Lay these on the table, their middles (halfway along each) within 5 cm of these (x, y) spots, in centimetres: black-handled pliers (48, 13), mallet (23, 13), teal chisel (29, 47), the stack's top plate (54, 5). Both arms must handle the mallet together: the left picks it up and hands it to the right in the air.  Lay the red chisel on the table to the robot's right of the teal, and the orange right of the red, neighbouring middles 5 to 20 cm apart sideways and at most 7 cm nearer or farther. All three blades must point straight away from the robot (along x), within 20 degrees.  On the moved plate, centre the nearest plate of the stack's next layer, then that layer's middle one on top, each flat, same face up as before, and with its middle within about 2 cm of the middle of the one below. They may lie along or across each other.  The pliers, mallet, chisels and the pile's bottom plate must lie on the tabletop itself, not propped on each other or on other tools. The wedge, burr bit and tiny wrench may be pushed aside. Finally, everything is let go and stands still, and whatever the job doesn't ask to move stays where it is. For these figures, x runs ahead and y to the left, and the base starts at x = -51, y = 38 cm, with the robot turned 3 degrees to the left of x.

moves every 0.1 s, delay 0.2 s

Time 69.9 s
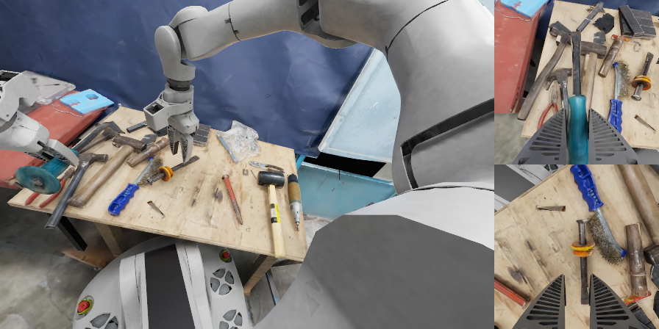C543 R472628377501600500421500561044e544510346 L408617344508592538600492500039e384491246 E473547

R492508497
R492507497
R492506498
R492505498
R492505498499498502500
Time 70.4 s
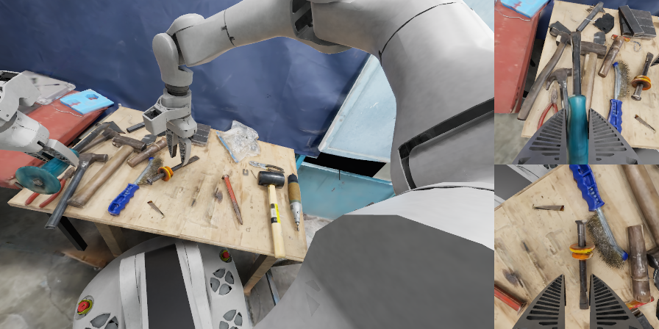C543 R471631377501600500421500561044e543512346 L408617344508592538600492500039e384491246 E473547

R492505498
R492505498e495500499
R492504498e494499499
R494504498
R495504498
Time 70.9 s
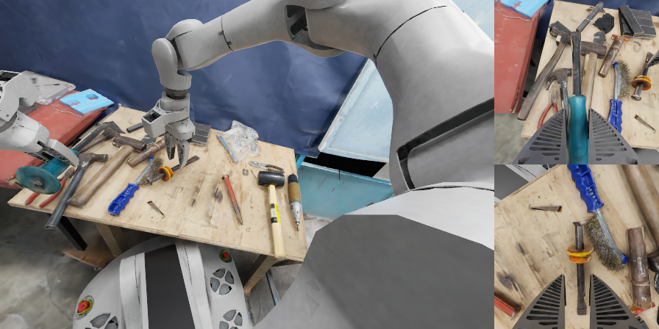C543 R469634377499600500420500560044e542514346 L408617344508592538600492500039e384491246 E473547

R496506498
R496506497
R496507497
R495507497
R496505498
